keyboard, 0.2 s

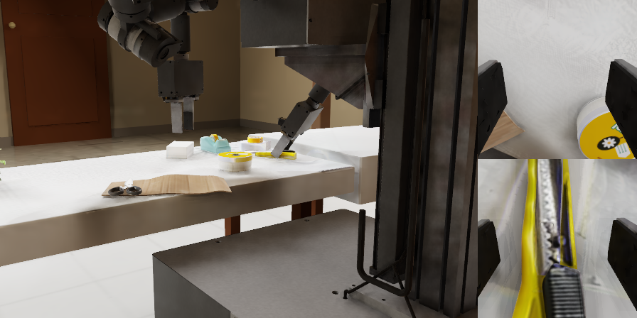R 118 243 1388, -51 83 22, 38 -1 92, 59. L -138 150 1209, 0 100 0, 35 0 93, 52. Camera 265, 0 19 98, 100 0 0

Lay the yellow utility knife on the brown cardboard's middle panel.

R> x8 L> x2
